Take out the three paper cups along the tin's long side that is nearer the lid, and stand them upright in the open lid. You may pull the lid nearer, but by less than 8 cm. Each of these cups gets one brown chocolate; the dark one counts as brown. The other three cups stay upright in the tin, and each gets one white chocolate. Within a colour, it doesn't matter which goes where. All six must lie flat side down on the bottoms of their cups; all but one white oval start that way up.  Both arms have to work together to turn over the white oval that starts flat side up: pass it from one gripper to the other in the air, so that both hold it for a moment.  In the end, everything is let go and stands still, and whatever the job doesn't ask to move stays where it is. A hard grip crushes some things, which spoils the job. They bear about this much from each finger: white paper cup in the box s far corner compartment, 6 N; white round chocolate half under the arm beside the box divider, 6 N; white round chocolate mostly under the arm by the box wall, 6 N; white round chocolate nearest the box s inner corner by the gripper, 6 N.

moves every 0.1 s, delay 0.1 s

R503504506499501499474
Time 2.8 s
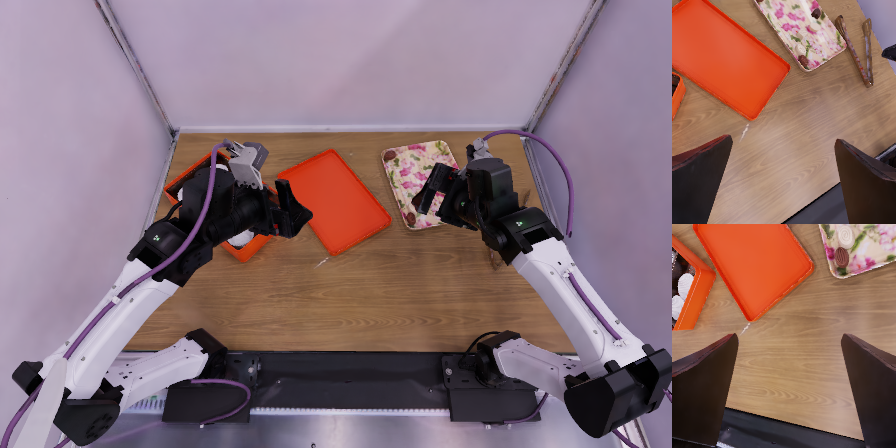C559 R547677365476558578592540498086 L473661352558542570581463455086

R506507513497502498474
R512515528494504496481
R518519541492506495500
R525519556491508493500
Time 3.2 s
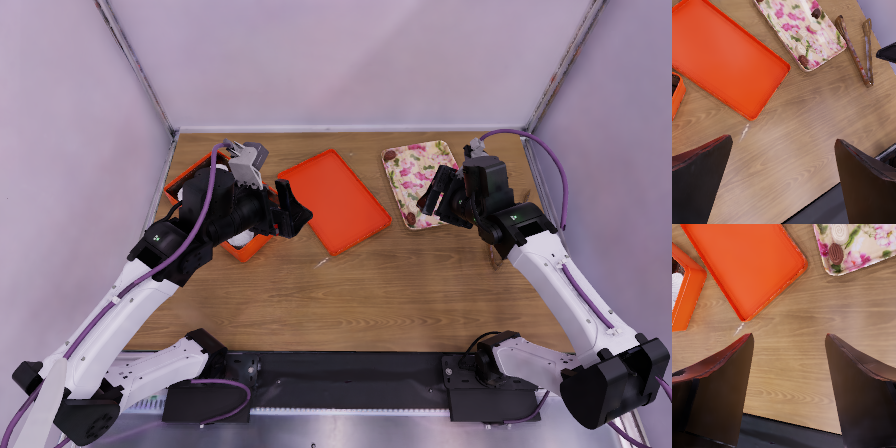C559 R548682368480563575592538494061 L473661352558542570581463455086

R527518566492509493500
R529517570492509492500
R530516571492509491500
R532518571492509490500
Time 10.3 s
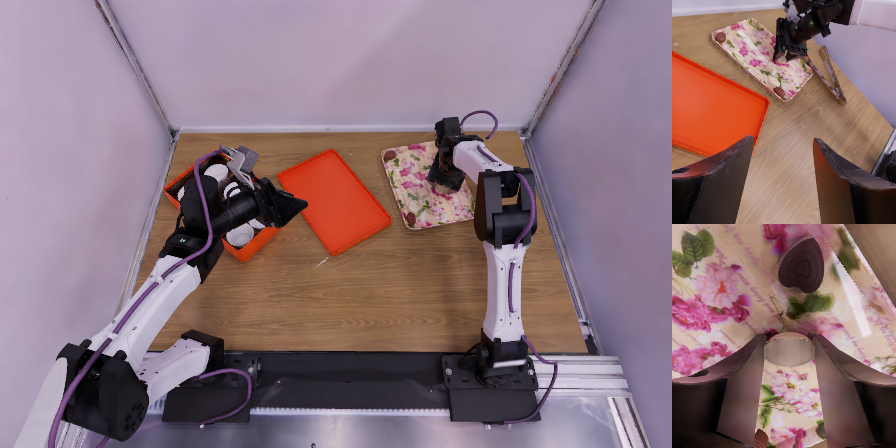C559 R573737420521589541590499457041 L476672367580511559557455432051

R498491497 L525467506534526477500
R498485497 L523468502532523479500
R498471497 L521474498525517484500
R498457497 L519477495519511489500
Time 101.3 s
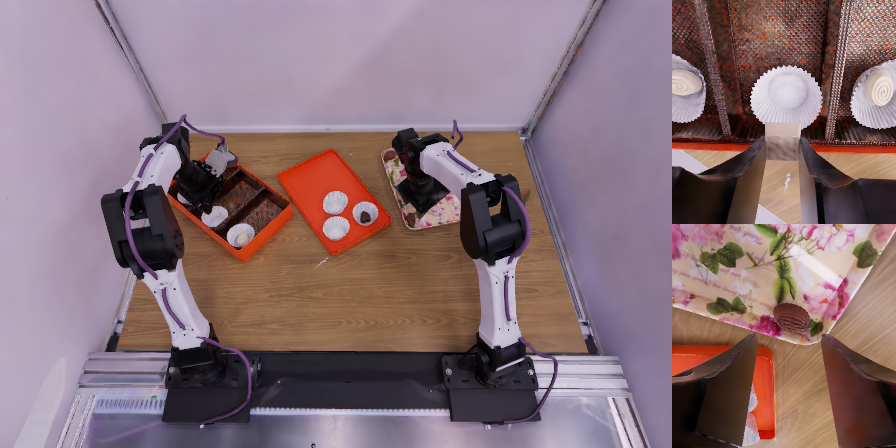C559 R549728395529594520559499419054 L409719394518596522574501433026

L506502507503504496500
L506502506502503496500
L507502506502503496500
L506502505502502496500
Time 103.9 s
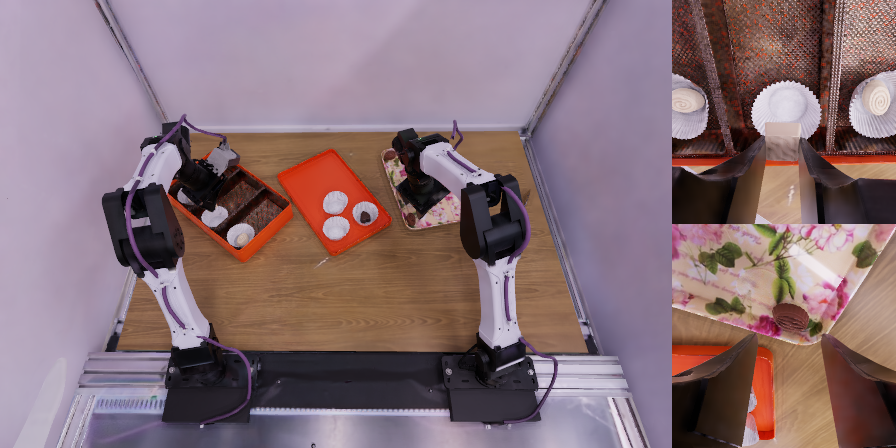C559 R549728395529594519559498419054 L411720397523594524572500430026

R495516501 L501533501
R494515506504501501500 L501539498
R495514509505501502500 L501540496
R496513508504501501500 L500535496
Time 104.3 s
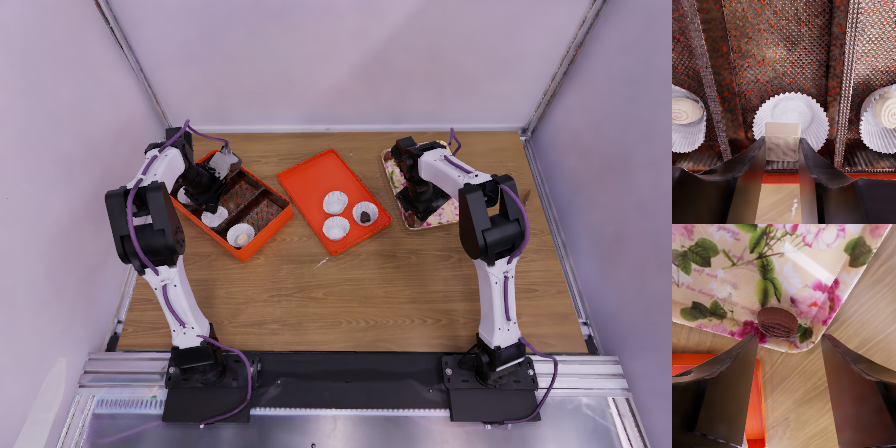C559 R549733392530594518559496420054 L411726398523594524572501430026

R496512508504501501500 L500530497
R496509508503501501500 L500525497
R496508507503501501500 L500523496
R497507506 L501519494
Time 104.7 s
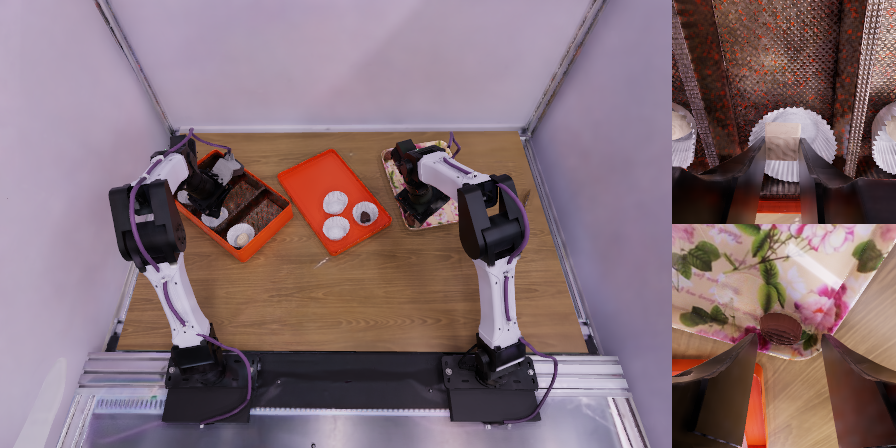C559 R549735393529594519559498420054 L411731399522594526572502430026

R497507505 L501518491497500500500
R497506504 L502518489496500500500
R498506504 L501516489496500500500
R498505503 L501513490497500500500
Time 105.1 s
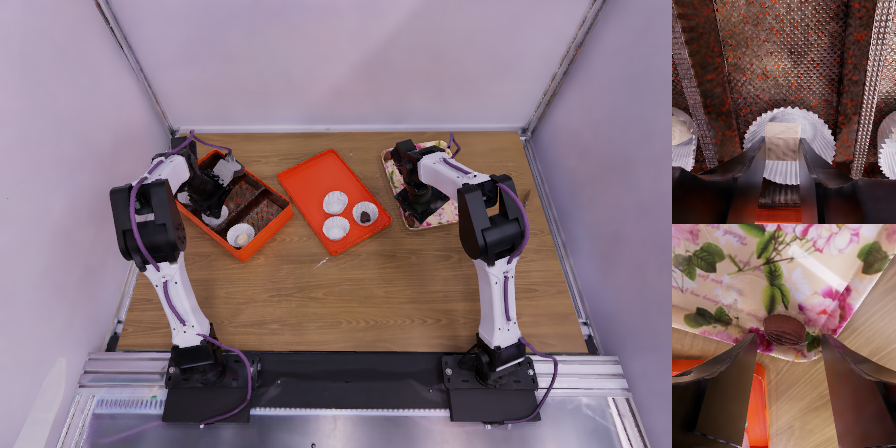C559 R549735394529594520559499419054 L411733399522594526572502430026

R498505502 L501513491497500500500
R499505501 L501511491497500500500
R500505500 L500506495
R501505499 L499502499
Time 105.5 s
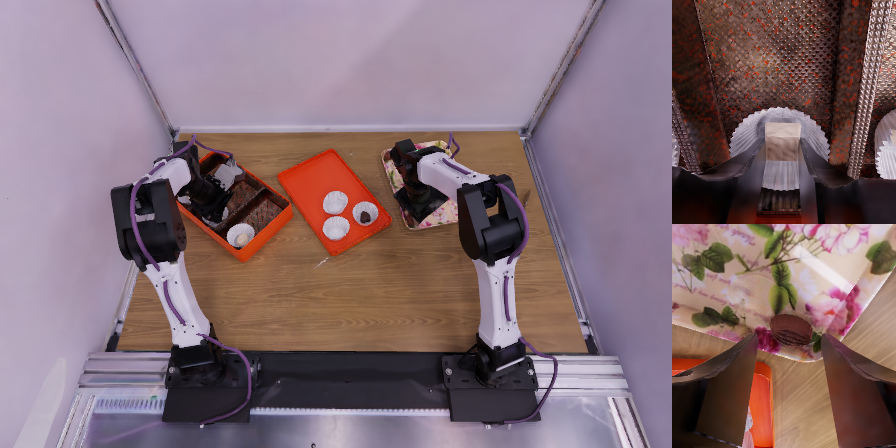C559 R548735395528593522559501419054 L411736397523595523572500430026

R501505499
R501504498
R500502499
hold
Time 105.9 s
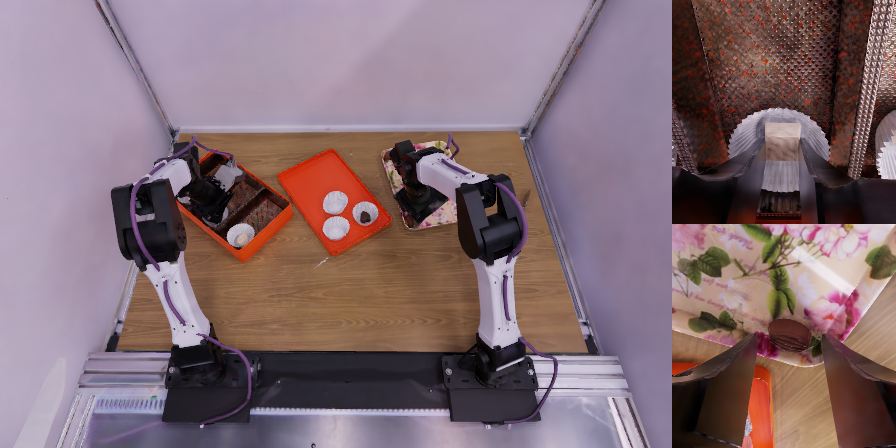C559 R548736394529593521558500419054 L411736397522595524572501430026

hold
hold
hold
R500501499499500500485 L500500500500500500514
R500503499499500500485 L500500500500500500508
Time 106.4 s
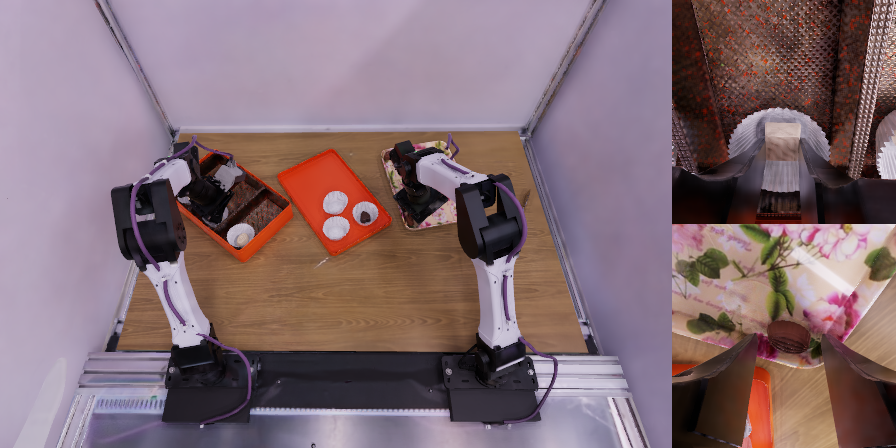C559 R548736394529593521558500419051 L411736397522595524572501430027

R500503500499500500489 L500500500500500500506
hold
hold
R499498501
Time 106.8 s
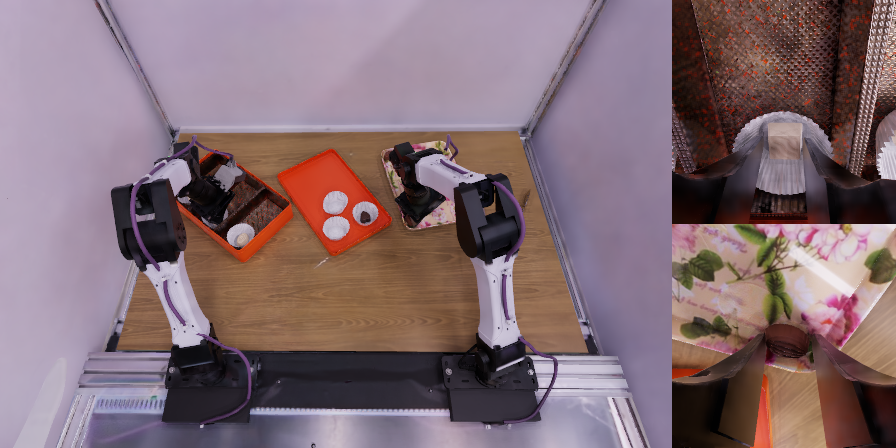C559 R548738394529593520558499419039 L411736397522595524572501430034

R499498501501500501489 L500495500
R499498501501500501489 L500489500
R500498501501500500491 L500477499
R500498501501500500493 L500464500
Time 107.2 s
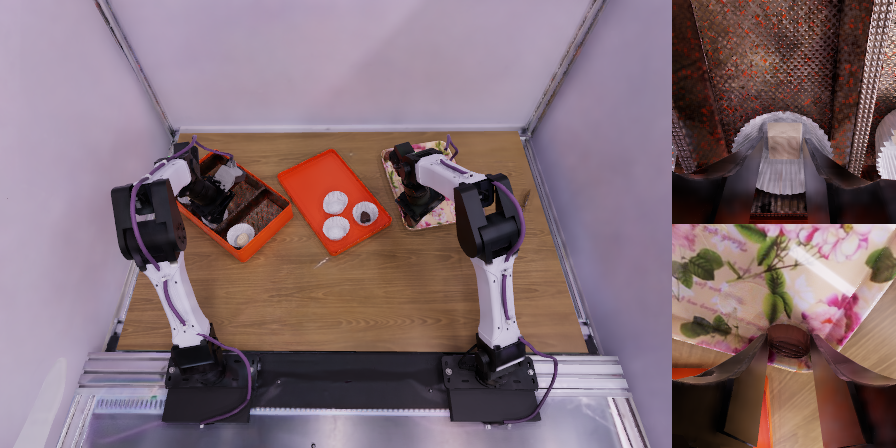C559 R548738394529594520558499419036 L411736397522595523572500430034

R500498501501500500493 L500447502502497500500
R500498501501500500493 L500434503503494500500
R500492501 L499431500506483499526
R500486501 L498431497507472498526
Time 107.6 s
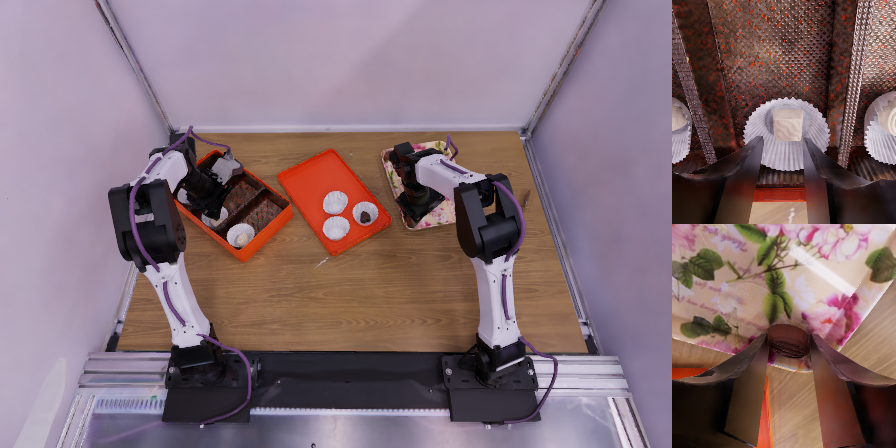C559 R548738394529594520558499419035 L411728397522595523573499432037

R500472500 L496437492508464497519
R500458500 L493442490508459496500
R498441502502495500490 L491450488508459495500
R496429502502490501490 L490458485507459495500
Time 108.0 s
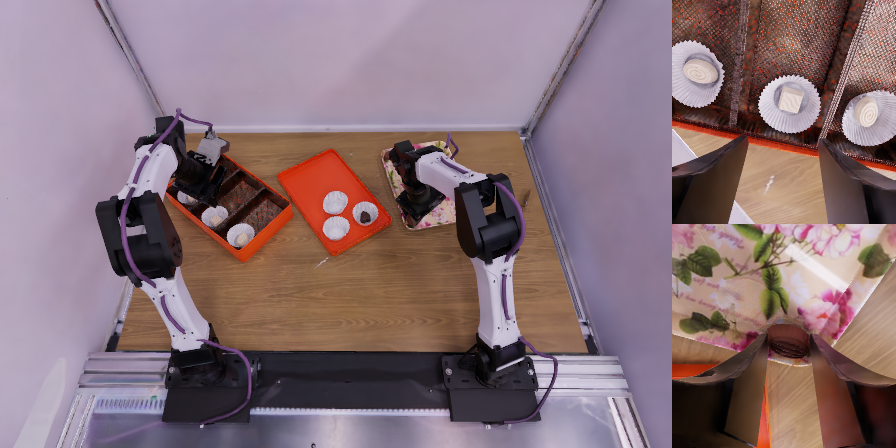C559 R548733394529594519559498419035 L410709396514592536591503459060

R486430498502478501504 L487466485506464496500
R477437493501467500500 L486470487506469497500
R465456488500459499500 L487474489506479498500
R457470487499455499490 L488476489505486499500
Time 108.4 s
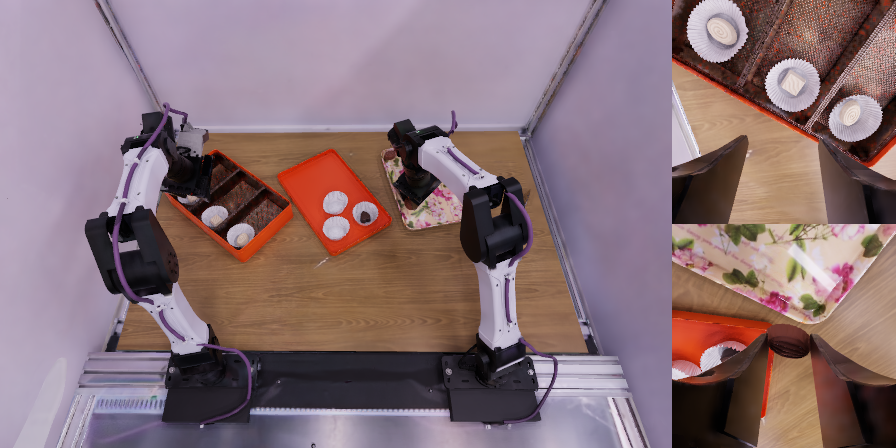C559 R544719395525593526572500431035 L407703391506591541599501484060

R453480490500454500490 L491481492504492499500
R452483494502453501504 L494486494503495499500
R451485499504453502500 L498489495502496500500
R449486502505453502500 L499489496502497500500
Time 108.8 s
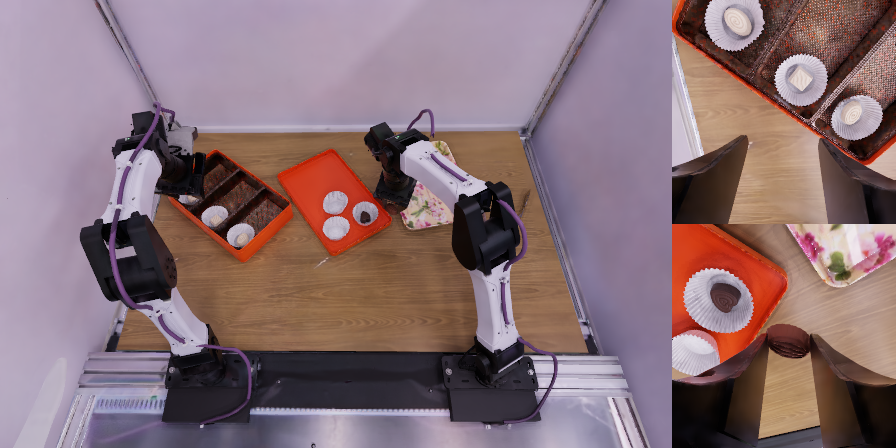C559 R530717389514595530594496467035 L404700390503590543600501491060

R447487504505453503490 L500489496502497500500
R445489504505453503490 L500489497503498500500
R445495504503453502504 L500489497503498500500
R446500501502453502500 L499491498
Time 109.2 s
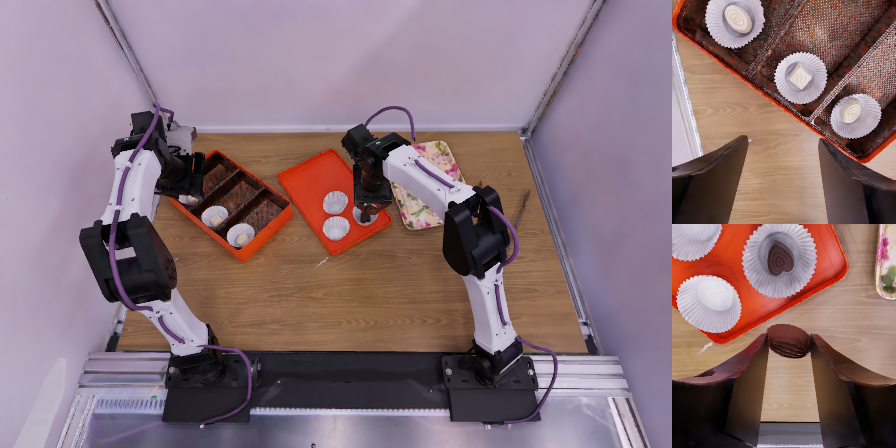C559 R515714387498594534599498510035 L404699389503590544600500493060

R448502501502455502500 L499496499
R452503499502456502490 L499502500
R459505501503462502490 L499504500
R466508501502467502504 L499504500
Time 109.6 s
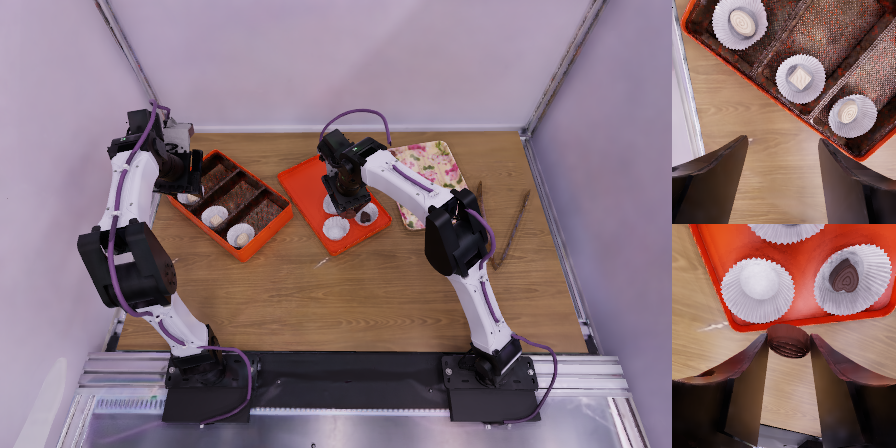C559 R501717386484594530587499550035 L404696389502589546600501494060

R476511503502478502500 L499504500
R482512506503486503500 L500504500
R487506507503492504490 L500504500
R489501507503495504490 L500504500
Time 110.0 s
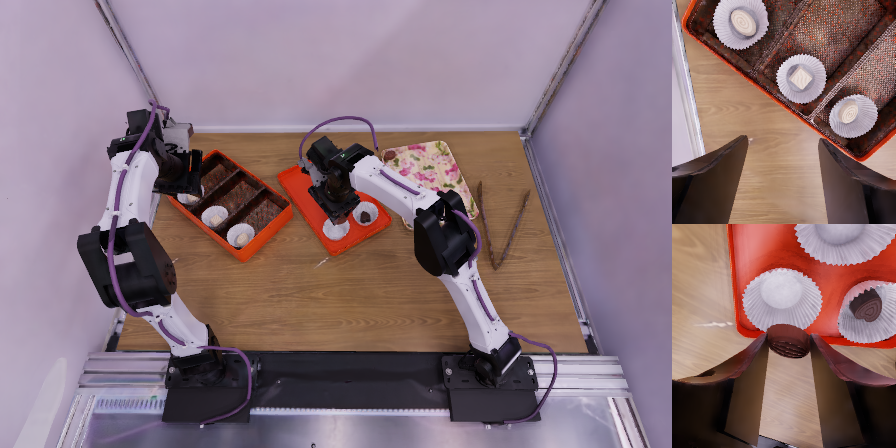C559 R495721385480595525575498566035 L404696389502589546600501494060

R492501505502496503504 L500504500
R494502503501497502500 L500503500
R494502503501498502500 L500503501
R494502503501498502500 L500502501
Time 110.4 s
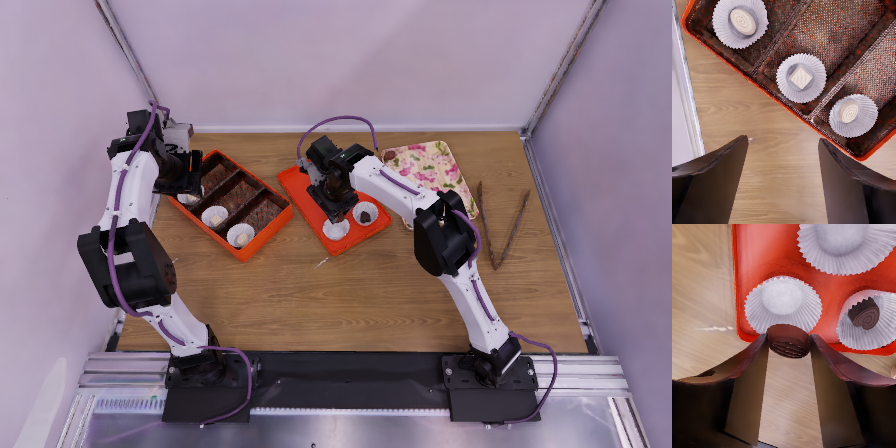C559 R494721386478594526574498568035 L404697389502589546600501494060

R494502503501498502500 L500502501
R496502502
R497501501500499501490
R499499500500500501504
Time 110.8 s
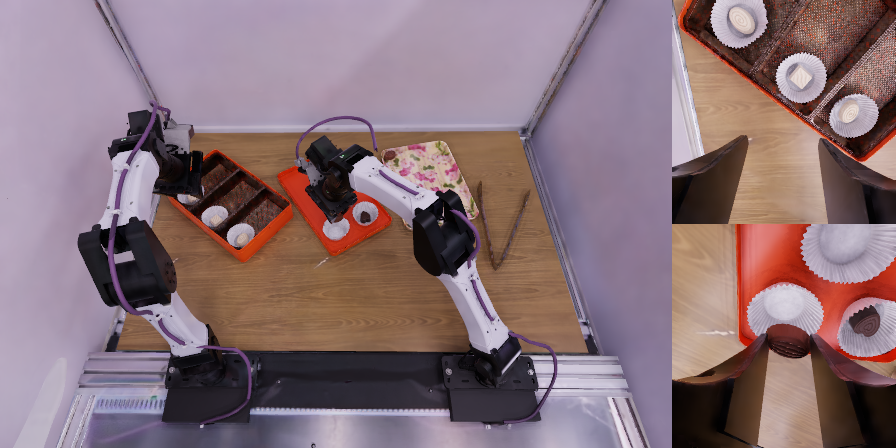C559 R493722387476593527573499569035 L404697389502589545600500494060

hold
hold
R501499500500500500490
hold
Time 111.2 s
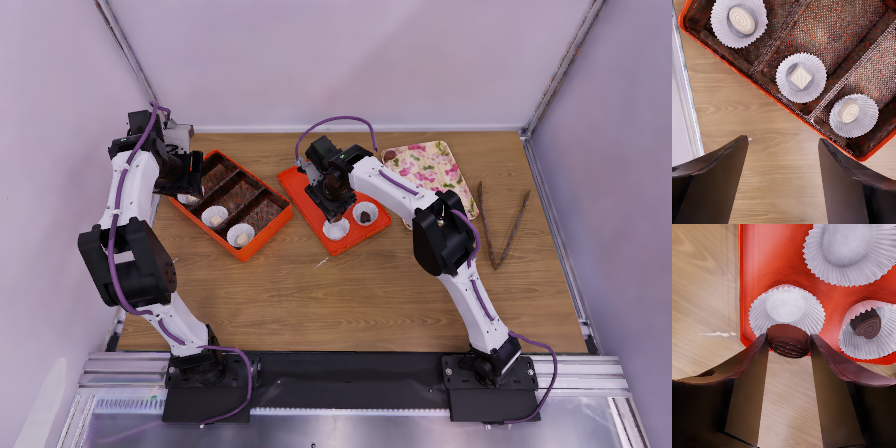C559 R493722387476593527572499569035 L404697389502589545600500494060

R501507497500500500504
R501514495
R501522495
R498521498
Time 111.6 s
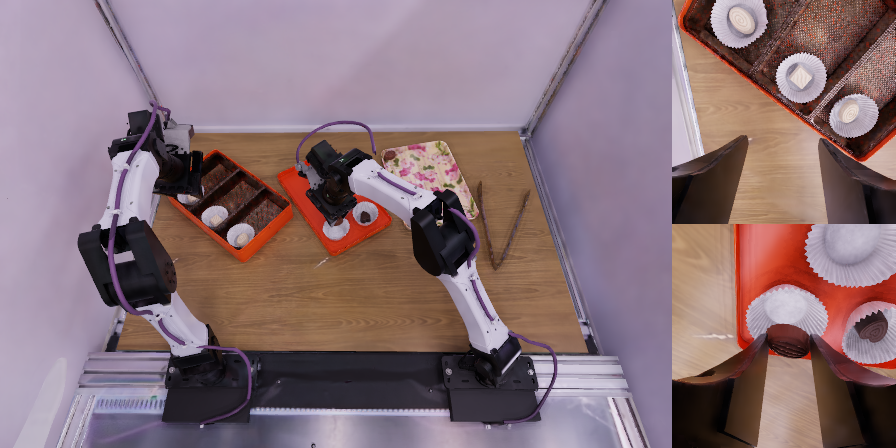C559 R494727385477594525572499569035 L404697389502589545600500494060

R495515503503500502500
R495513505504500503500
R495510505503500502500
R497510504503500502500
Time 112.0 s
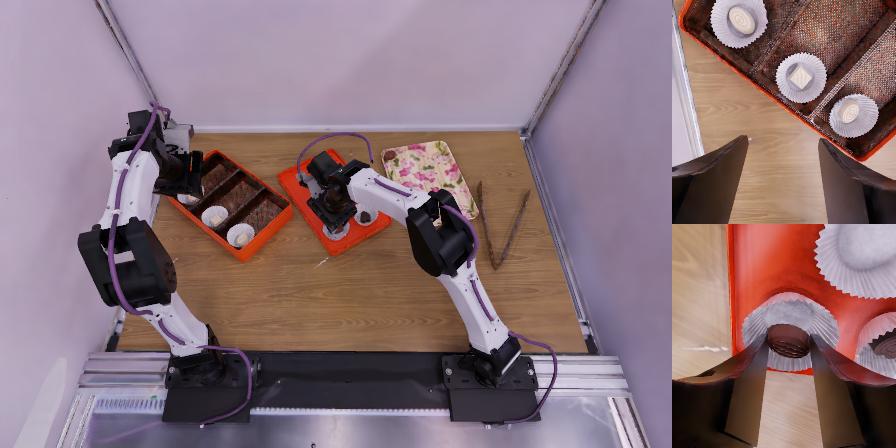C559 R494733384477594525572499570035 L404697389502589545600500494060

R497504504
R499504502
hold
R499499501
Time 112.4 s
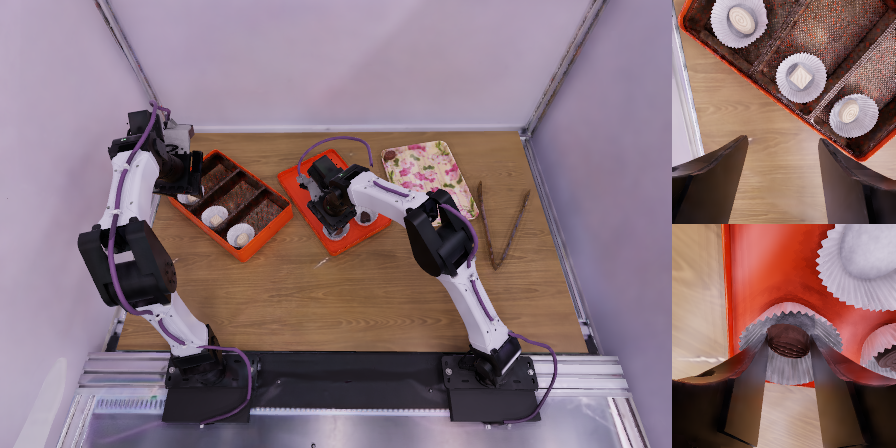C559 R493736385476593526572499570035 L404697389502589545600500494060

R500497501
R500497501
R500498500500500500514
R501498500500500500508
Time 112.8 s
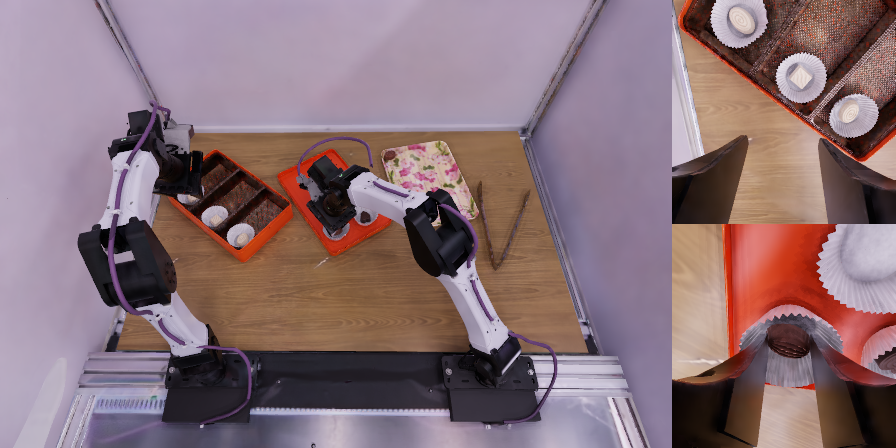C559 R493736385475593526572499570036 L404697389502589545600500494060

R501498500500500500506
R501498500
hold
hold
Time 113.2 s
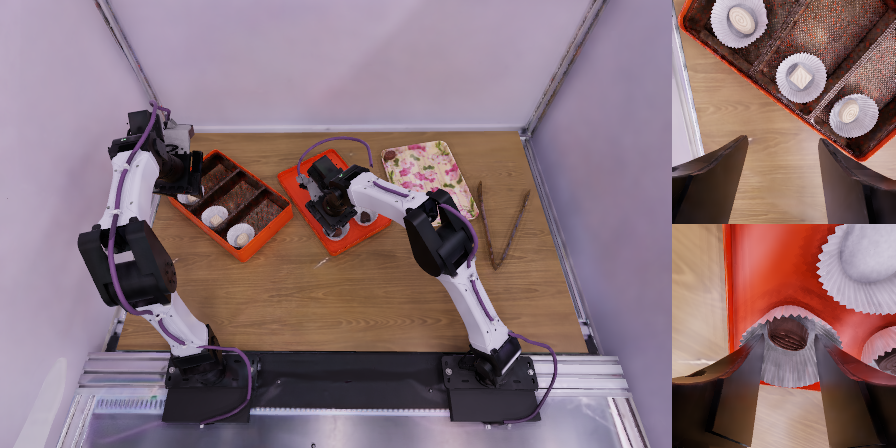C559 R493736385475593526572499570043 L404697389502589545600500494060

R501493500
R501487500
R501474500
R501460499
R502442505502501501500
R505429509504502503500
R519434528508504505507
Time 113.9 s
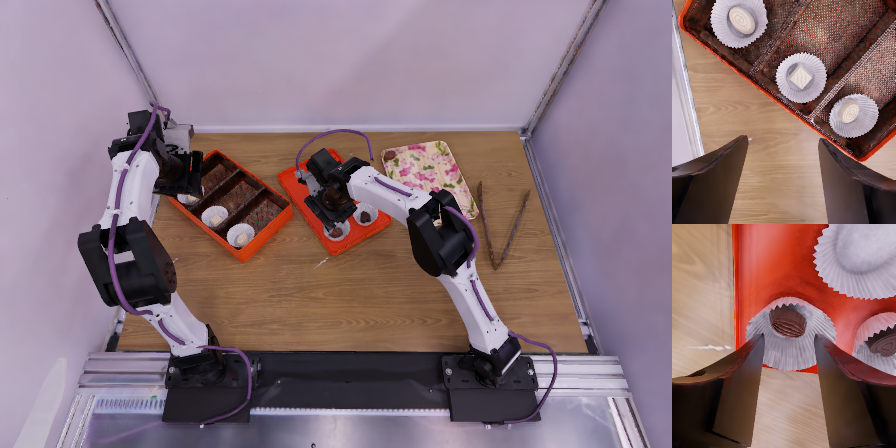C559 R492728385476594526572499570043 L404697389502589545600500494060

R532443544512506508507
R545461563514508509506
R551476577516510511500
R548487582518509512500
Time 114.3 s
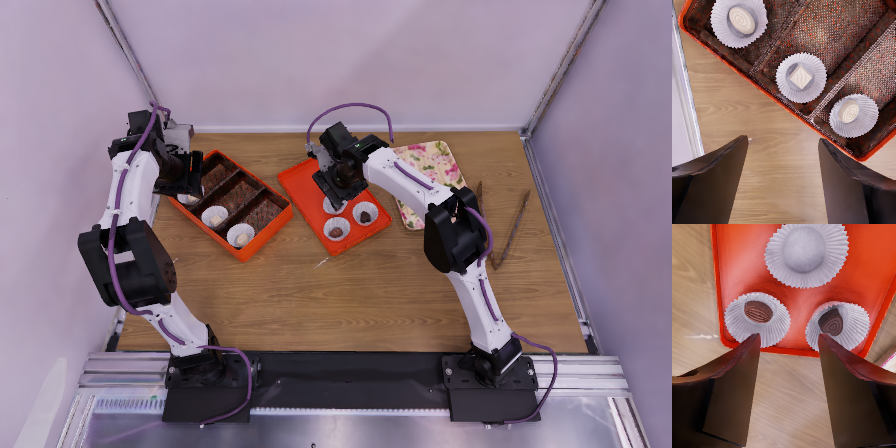C559 R500715397472589535576497565050 L404697389502589545600500494060

R542492580519507512500
R537491580520505513500
R535491582521505513500
R537498584520505513500
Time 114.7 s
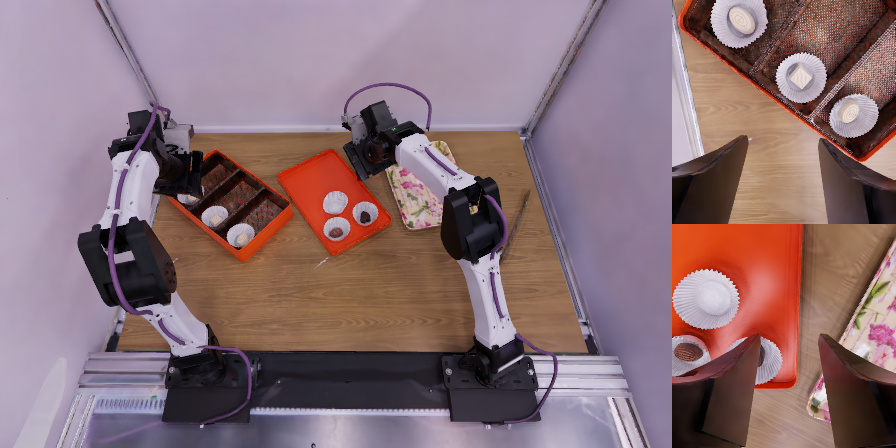C559 R516713418469580551582496557050 L404697389502589545600500494060

R538502586519506513500
R535503583520506513500
R532500579520505512500
R522506563519504511500
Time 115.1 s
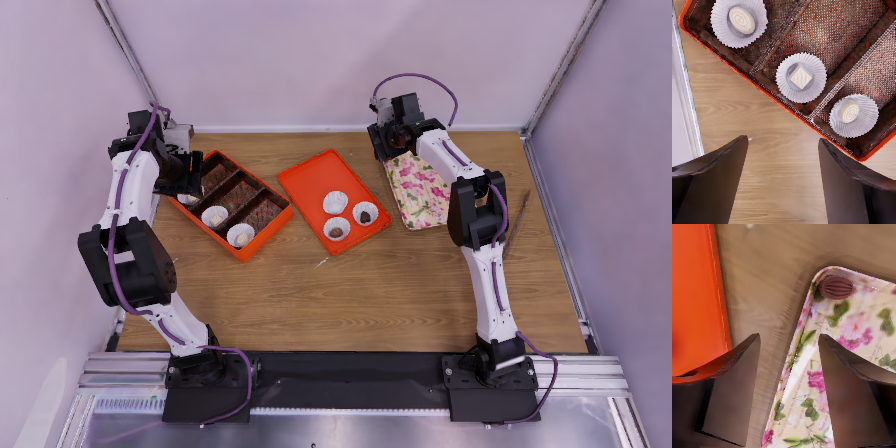C559 R530718440467570564587497549050 L404697389502589545600500494060

R514512550518503510500
R505514532513501507500
R501516521509500505500
R500512516506500504500
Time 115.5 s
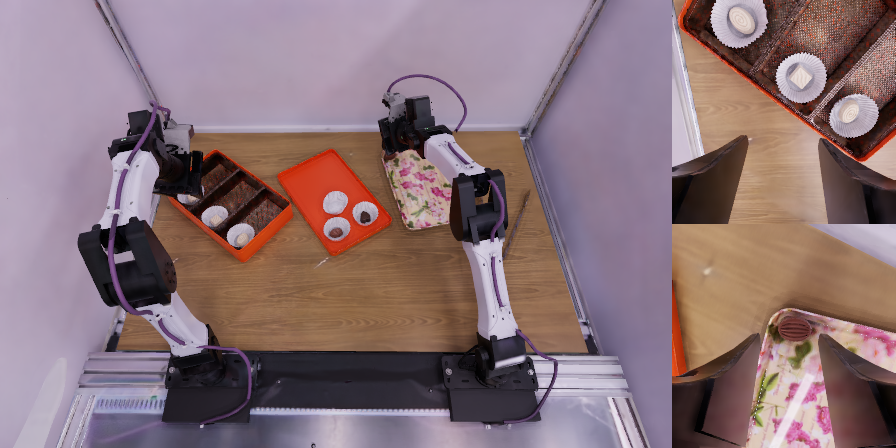C559 R534722452465558573589496546050 L404697389502589545600500494060

R502509511504500504500
R503507509503501503500
R503506507502501503500
R504506507502501503500
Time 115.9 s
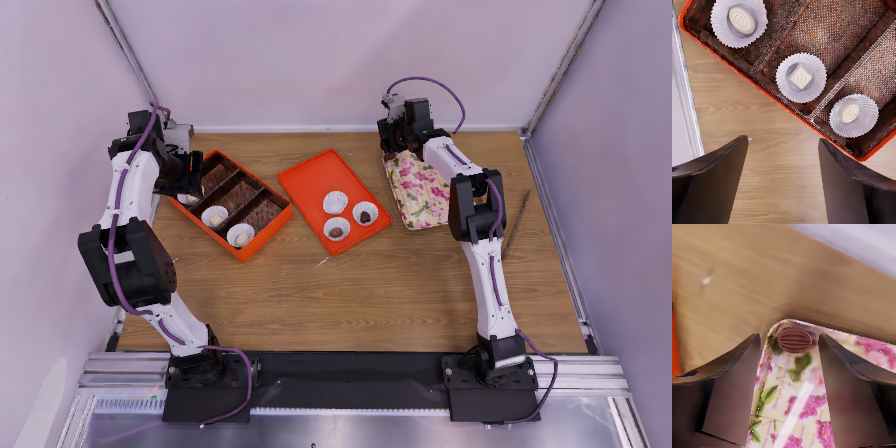C559 R533723453463556574588496547050 L404697389502589545600500494060

R504507506501501502500
R505507505
R505507504
R504503502
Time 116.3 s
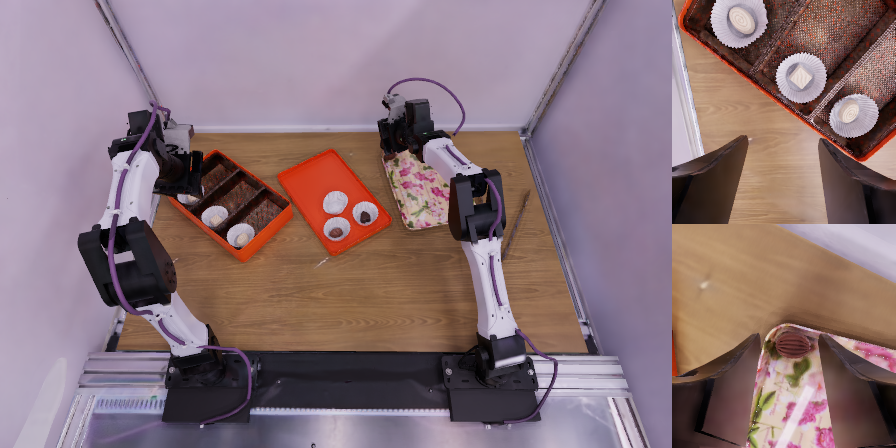C559 R534724454463555575588496547050 L404697389502589545600500494060

R501498502
R498494501
R498494501
R498495501
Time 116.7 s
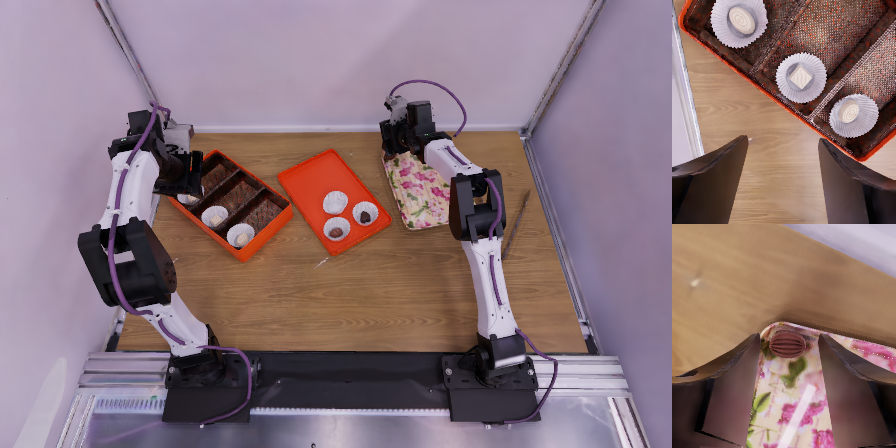C559 R535726454463555575589497546050 L404697389502589545600500494060

R498495500
R498495500
R498495501
R498495501
R498495501
R498495501
R498495501
R499496500
R499497500
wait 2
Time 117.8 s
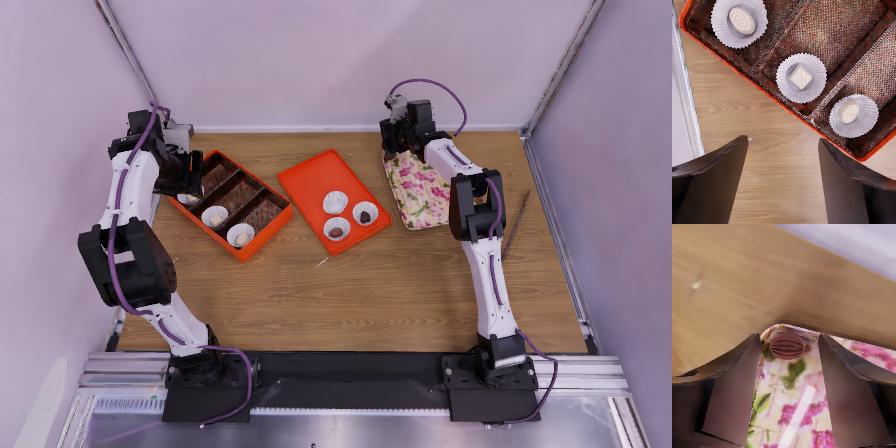C559 R535725455463555575589497546050 L404697389502589545600500494060

hold
R501503498500497500500
R502507495499493499500
R501513494498490499500
R502519494497488498500
R505526495497491498500
R507532497497494498500
